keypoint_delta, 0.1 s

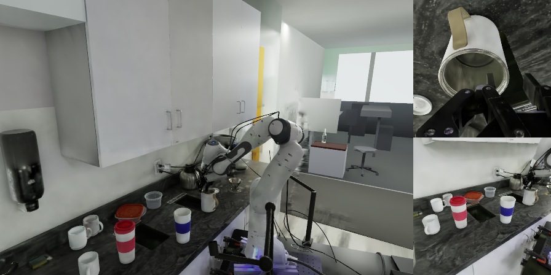R -19 666 1436, -16 96 24, -85 -2 -52, 40. Camera 817, 0 22 98, 100 0 0

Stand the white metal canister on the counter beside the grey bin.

R493530509508500503500502499
